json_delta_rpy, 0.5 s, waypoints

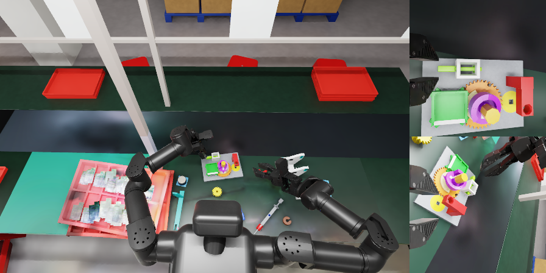R 431 -235 180, 58 56 -60, 63 -77 -11, 38. L 555 60 94, 9 -29 -95, -99 -16 -4, 26. Camera -89 12 1319, 53 3 -85, 3 -100 -2

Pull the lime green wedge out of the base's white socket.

{"right": {"position": {"x": -5.7, "y": -22.6, "z": 0.2}, "rotation": {"roll": -0.7, "pitch": -5.0, "yaw": 6.7}, "grip": 0.36}, "left": {"position": {"x": 0.0, "y": 0.3, "z": -0.1}, "rotation": {"roll": 0.1, "pitch": 0.0, "yaw": 0.1}, "grip": 0.25}}
